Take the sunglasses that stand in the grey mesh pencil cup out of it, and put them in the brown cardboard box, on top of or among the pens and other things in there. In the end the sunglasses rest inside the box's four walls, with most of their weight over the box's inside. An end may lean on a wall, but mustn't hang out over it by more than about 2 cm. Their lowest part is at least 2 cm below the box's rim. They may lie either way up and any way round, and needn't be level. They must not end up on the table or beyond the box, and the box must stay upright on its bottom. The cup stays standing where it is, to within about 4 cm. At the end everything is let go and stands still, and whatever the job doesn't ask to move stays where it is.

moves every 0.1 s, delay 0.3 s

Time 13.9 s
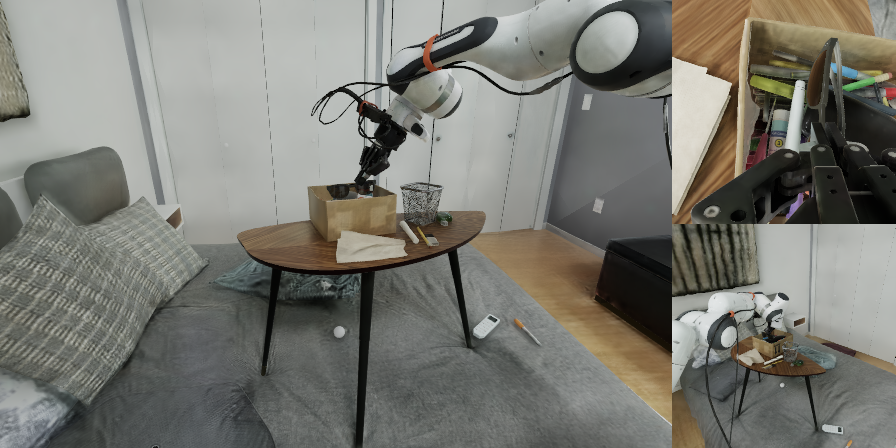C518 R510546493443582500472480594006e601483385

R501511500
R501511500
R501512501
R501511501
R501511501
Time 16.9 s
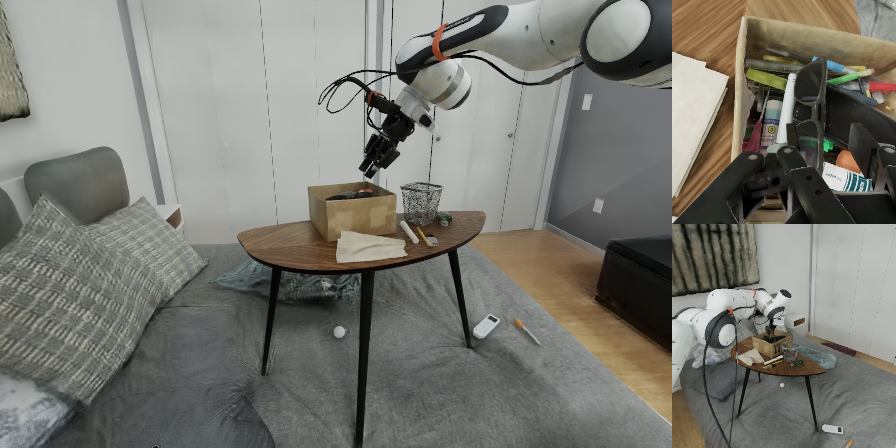C518 R515538495441581502472477593047e604479384

R508488499497501498519
R506493499498501497510
R506495499498501497500
R505495499498501497500
R505494499498501498500
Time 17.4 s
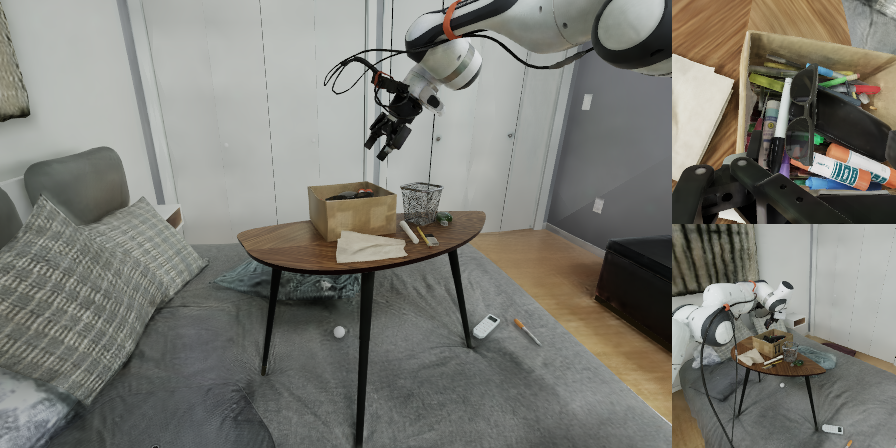C518 R518528494441581502472478593088e606476382

R505494499498501498500
R504495500
R503496501
R501499501
hold
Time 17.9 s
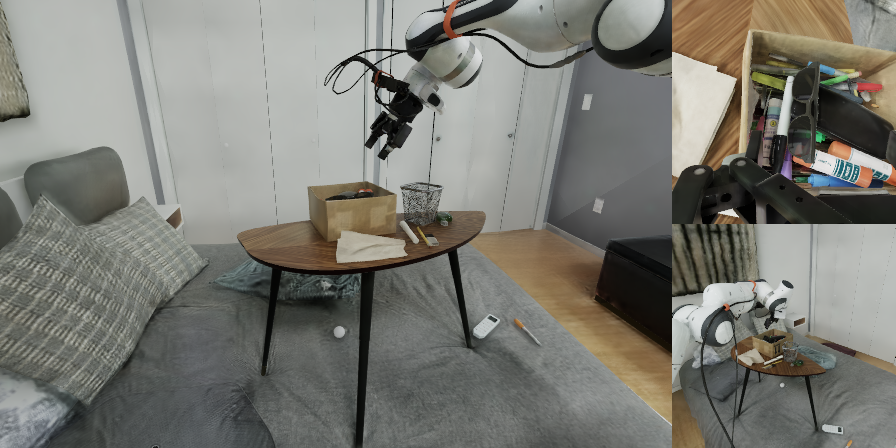C518 R519528494442581501472479594088e606476382

R499502501
R499502501
R499502501
R499502501
R499502501
R499502501
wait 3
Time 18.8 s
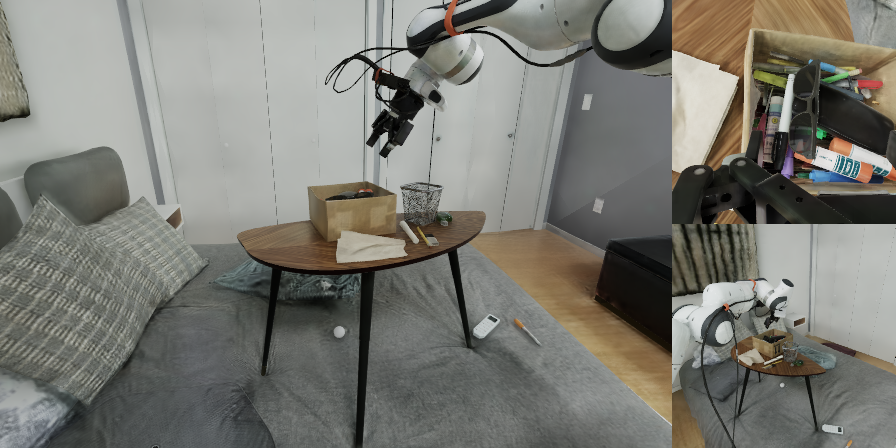C518 R520527493443582501473480594088e606476382

hold
hold
hold
hold
hold
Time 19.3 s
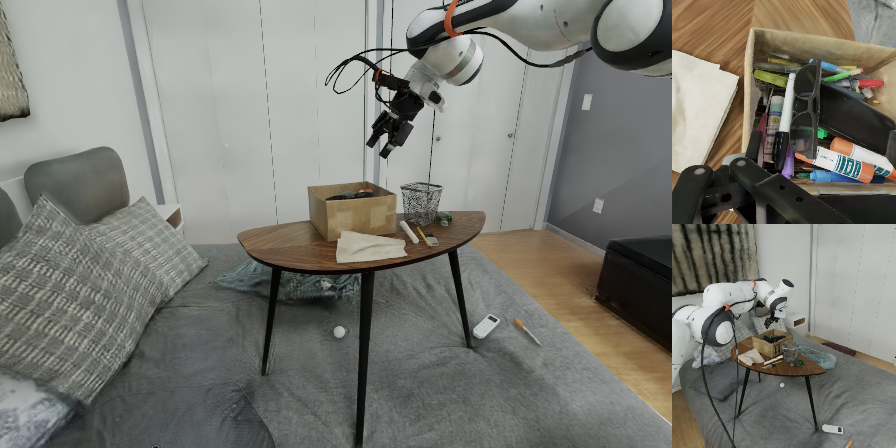C518 R520527494443582501473480594088e606477383

hold
hold
hold
hold
hold
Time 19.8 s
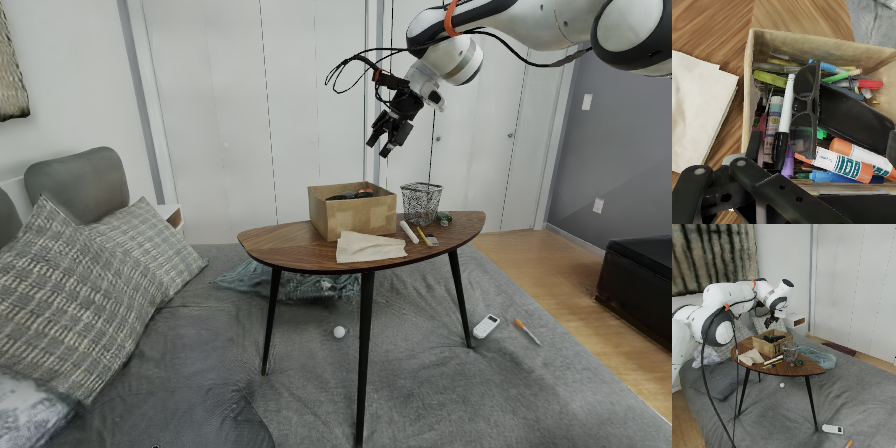C518 R520527494443582501473480594088e606477383

hold
hold
hold
hold
hold
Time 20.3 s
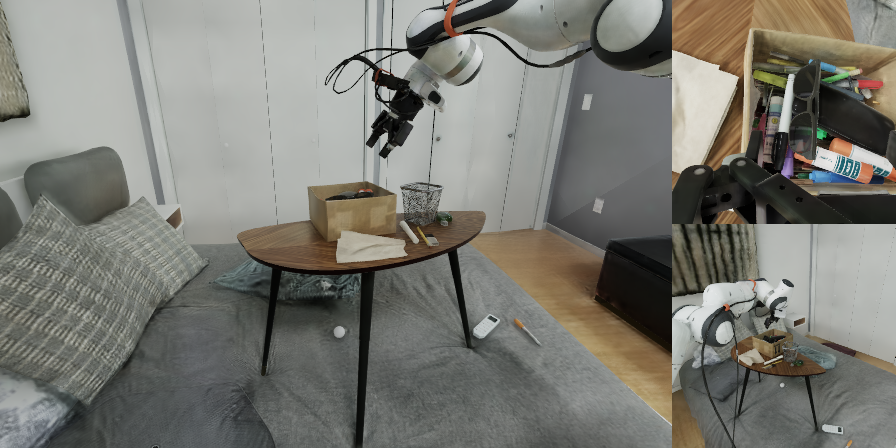C518 R520527494443582501473480594088e606477383

done
